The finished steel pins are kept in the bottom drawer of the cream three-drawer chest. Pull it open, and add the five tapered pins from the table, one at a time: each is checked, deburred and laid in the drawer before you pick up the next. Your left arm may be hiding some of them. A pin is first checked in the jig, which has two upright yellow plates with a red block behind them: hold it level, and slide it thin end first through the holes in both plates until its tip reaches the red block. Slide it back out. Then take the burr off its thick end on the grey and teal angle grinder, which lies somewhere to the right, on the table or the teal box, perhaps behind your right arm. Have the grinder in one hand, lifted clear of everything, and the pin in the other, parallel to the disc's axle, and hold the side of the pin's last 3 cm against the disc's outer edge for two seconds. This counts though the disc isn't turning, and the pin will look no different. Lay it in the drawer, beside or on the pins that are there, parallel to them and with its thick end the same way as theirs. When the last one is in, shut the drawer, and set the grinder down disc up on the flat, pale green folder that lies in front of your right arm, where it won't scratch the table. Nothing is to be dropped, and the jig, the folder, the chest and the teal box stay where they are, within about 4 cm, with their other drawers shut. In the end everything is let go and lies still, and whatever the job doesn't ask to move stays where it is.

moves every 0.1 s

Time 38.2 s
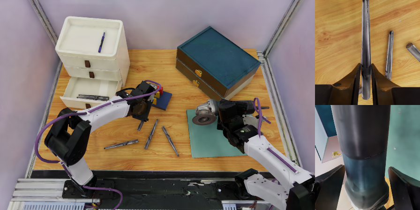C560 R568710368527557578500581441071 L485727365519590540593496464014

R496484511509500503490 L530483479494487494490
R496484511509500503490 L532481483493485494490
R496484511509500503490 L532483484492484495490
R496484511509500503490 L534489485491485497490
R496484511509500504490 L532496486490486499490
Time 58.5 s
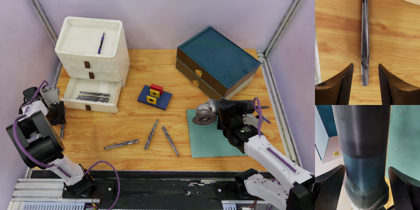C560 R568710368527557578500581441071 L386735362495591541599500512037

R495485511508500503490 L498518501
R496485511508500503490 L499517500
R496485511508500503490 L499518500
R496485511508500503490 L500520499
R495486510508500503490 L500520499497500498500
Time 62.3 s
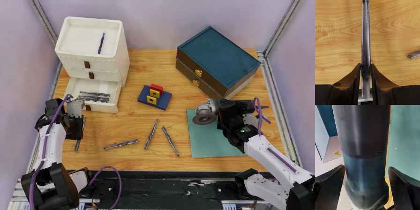C560 R568710368527557578500581441071 L415725342506591541599498490014

R495486510508500503490 L542494488499500501490
R496486510508500503490 L542495491499499501490
R496486510508500503490 L527495494500497501490
R496486510508500503490 L526495497500495501490
R496486510508500503490 L528495499501495502490
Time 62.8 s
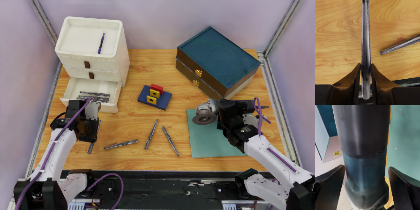C560 R568710368527557578500581441071 L432725340509592538598497482014

R496486510508500503490 L538495499501498502490
R496486510508500503490 L529494500502498501490
R496486510508500503490 L527495505503495501490
R496486510508500503490 L528495511504495502490
R497486511508500503490 L537494514504498502490
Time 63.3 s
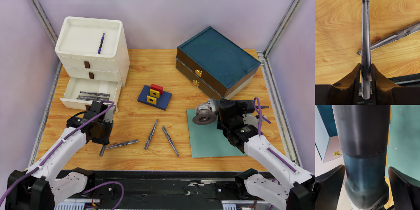C560 R568710368527557578500581441071 L446727337510594533597498476014

R496486511508500503490 L543493522506500500490
R496486510508500503490 L543488532508499499490
R495486510508500503490 L543485539511498498490
R496486510508500503490 L543486544511500497490
R496486511508500503490 L543488546511501497490
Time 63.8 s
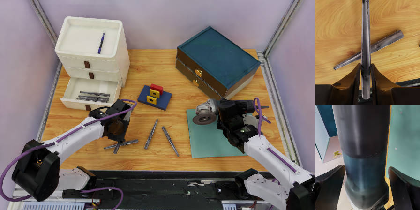C560 R568710368527557578500581441071 L460730342510595530595499470014

R496486511508500503490 L542489548510502497490
R496486510508500503490 L533487540510501497490
R496486510508500503490 L533487540510501497490
R496486510508500503490 L533487540510502497490
R496485511508500503490 L536488541509503498490
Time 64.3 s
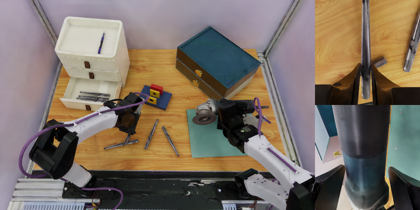C560 R568710368527557578500581441071 L470733352512595531594499466014

R496486510508500503490 L533488539509503498490
R496485510508500503490 L528485536509502497490
R496485511508500503490 L522484533509502498490
R496485510508500503490 L518483528508501498490
R496485511508500503490 L516483527508501498490
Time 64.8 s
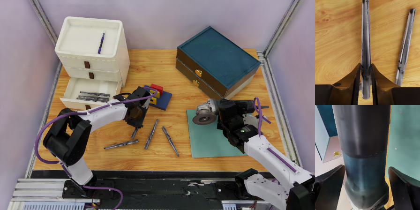C560 R568710368527557578500581441071 L476734359513594532593499464014

R495485510508500503490 L513483525507501498490
R496485510508500503490 L513483525507500498490
R496485511508500504490 L512483525507500498490
R496485511508500504490 L511483524507500498490
R496485511508500504490 L511483524507500498490
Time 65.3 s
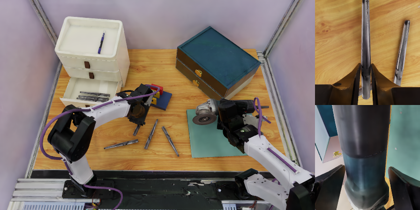C560 R568710368527557578500581441071 L479734363513594532593500463014

R495485510508500504490 L510482523506500498490
R495485510508500504490 L509483520506499498490
R495485510508500504490 L507483518506499498490
R495485510508500504490 L505483515506499499490
R495485510508500504490 L505484514506499499490
R495485510508500504490 L505484514506499499490
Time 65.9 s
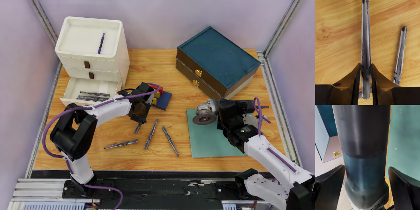C560 R568710368527557578500581441071 L480734365514593533593500462014

R495485510508500504490 L505484514506499498490
R495485510508500503490 L505485513505499498490
R495485510508500504490 L502489509504499499490
R495486510508500504490 L500493505
R496485511508500504490 L498496502
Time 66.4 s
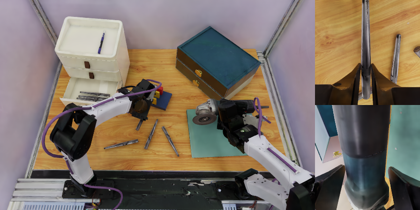C560 R568710368527557578500581441071 L482731368515592536593499462014

R495485510508500503490 L498497501
R495485510508500503490 L499497500
R495486510508500503490 L500497500
R497486511508500504490 L500498500
R497485511508500503490 L500497500
R496485511508500503490 L500498500
R495485510508500503490 L500498500
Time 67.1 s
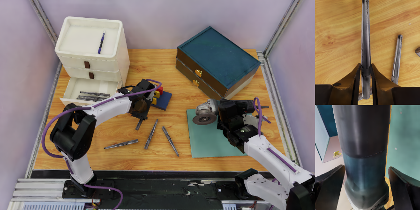C560 R568710368527557578500581441071 L481731368515592537593500463014

R495486510508500503490 L500498499
R495486510508500503490
R496486511508500504490
R496486511508500504490
R496485511508500503490 L500502499
R495486510508500503490 L500502499
R495485510508500503490 L500502499
R495485510508500504490 L500502499
R496485511508500503490 L501502501
R496485511508500503490 L502502503
R495485510508500504490 L503502505
R495485510508500504490 L504502508
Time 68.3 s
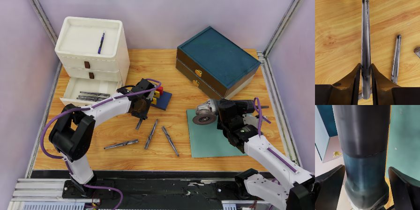C560 R568710368527557578500581441071 L481730369515591538593500463014

R496485510508500504490 L505502510
R496485510508500503490 L506504512
R496485510508500503490 L504507509
R495485510508500504490 L504508509498501502490
R496485511508500504490 L505506512
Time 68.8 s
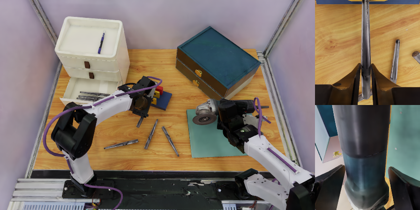C560 R568710368527557578500581441071 L482729371515591538593500463014

R496485511508500503490 L506505512
R495486510508500503490 L506504513
R495485510508500503490 L506504513
R495486510508500503490 L506504512
R496485511508500504490 L506504513
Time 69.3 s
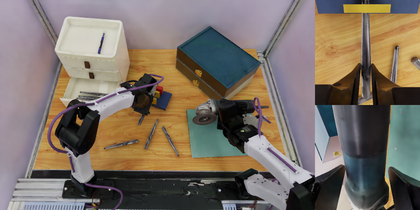C560 R568710368527557578500581441071 L484729374515592537593500463014

R496485511508500504490 L506504513
R496485511508500503490 L506504512
R495485510508500503490 L506504513
R495485510508500504490 L506504513
R496486510508500504490 L506504513
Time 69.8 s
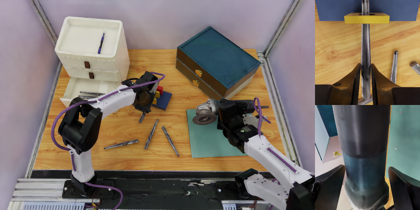C560 R568710368527557578500581441071 L485729376514592537593500463014

R496485511508500503490 L506504514
R495486510508500503490 L506504514
R495486510508500503490 L506504513
R496485510508500504490 L506503514
R496485511508500504490 L506503514
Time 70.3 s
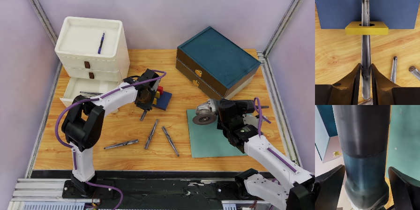C560 R568710368527557578500581441071 L486729379514592537593500463014

R496485511508500503490 L506503513
R495486510508500503490 L506503514
R495486510508500503490 L506503515
R496485510508500504490 L507503516
R496485511508500504490 L507503517
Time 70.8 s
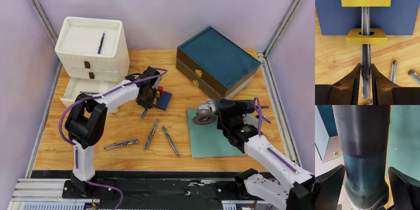C560 R568710368527557578500581441071 L487729382514592536593500463014

R496485511508500503490 L507503516
R495485510508500503490 L506503515
R495485510508500503490 L506503515
R495485510508500504490 L507503515
R496485511508500504490 L506502515
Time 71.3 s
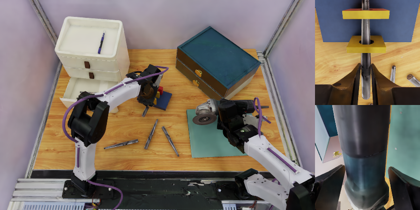C560 R568710368527557578500581441071 L488730385514592536593500463014

R496486511508500504490 L505502513
R495486510508500503490 L504503510
R495486510508500503490 L505503510
R495486510508500503490 L505503510
R496486511508500503490 L504503511
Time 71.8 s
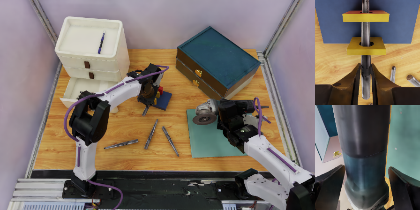C560 R568710368527557578500581441071 L488729385513593535593501463014

R496485511508500504490 L504503510
R496485511508500504490 L504502510
R495485510508500503490 L505500510503500498490
R495486510508500503490 L500500500500500500490
R495486510508500503490
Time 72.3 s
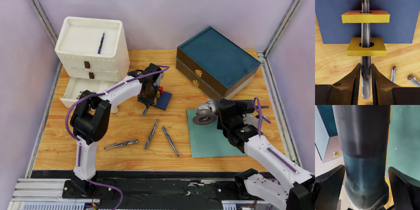C560 R568710368527557578500581441071 L488730385513593534593501462014

R496485511508500504490
R496485511508500504490
R496485510508500504490 L497500493501500499490
R495485510508500503490 L494501486502500499490
R495485510508500503490 L489501474503500498490
R495485510508500504490 L484501462503500498490
R496485511508500504490 L479500450
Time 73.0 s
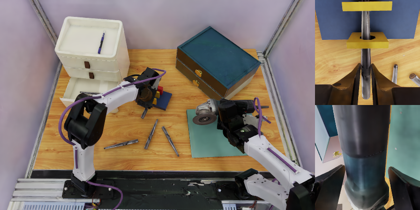C560 R568710368527557578500581441071 L487731383516591538593499462014

R496485511508500504490 L476499447
R495485510508500503490 L479499447
R495486510508500503490 L481498449
R495485510508500503490 L500491457498494499490
R496486511508500503490 L517485465497491495490
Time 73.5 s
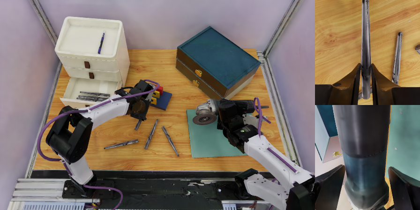C560 R568710368527557578500581441071 L482729367517590539593499463014

R497486511508500503490 L528482472496488494490
R496485510508500504490 L533479476494487493490
R495486510508500503490 L534475480494485493490
R495485510508500503490 L535477481493484493490
R495485510508500504490 L534486482491485495490
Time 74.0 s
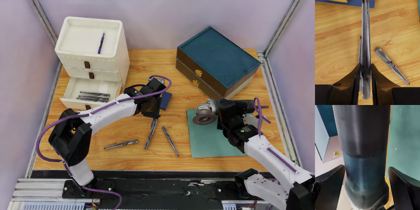C560 R568710368527557578500581441071 L498718364524587543596486474014

R496485511508500504490 L533493483490486497490
R496485511508500504490 L531496485490487499490
R496485510508500503490 L531496490491488499490
R495485510508500503490 L532495494492489500490
R495485510508500503490 L530497496493490500490
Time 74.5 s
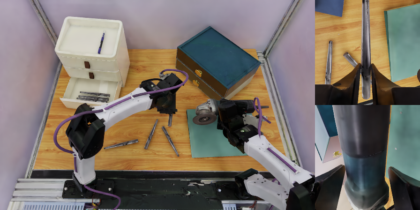C560 R568710368527557578500581441071 L515713367527587542596477487014

R496485510508500504490 L519501493493492502490
R496486510508500504490 L513503491493494503490
R496485510508500503490 L509504490493495504490
R495486510508500503490 L510503492494495504490
R495485510508500504490 L510503490495496504490
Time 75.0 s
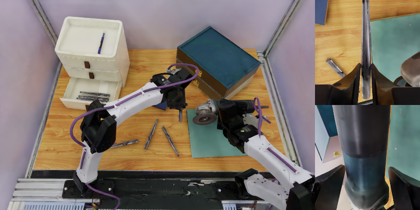C560 R568710368527557578500581441071 L524711371527587542596473493014

R496486510508500504490 L506504488495497504490
R496485511508500504490 L504505487495498504490
R496485510508500503490 L502505487495498504490
R495486510508500503490 L502505488495498504490
R495486510508500503490 L503504488496498504490
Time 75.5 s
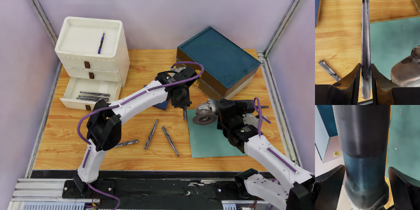C560 R568710368527557578500581441071 L528711372527587541596472495014

R496485510508500503490 L503504488496498504490
R496486511508500503490 L500505486496498505490
R496486511508500503490 L497506486496499505490
R496485510508500504490 L495507485496499505490
R496486510508500503490 L494507485496499505490
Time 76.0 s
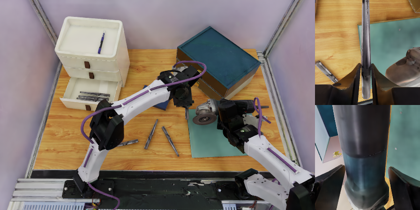C560 R568710368527557578500581441071 L529710372527587541596472496014

R495486510508500503490 L494506486496499505490
R495486510508500503490 L494506486496499505490
R496485510508500503490 L495506487496500504490
R496485511508500503490 L497504491497500503490
R496485511508500504490 L498502496
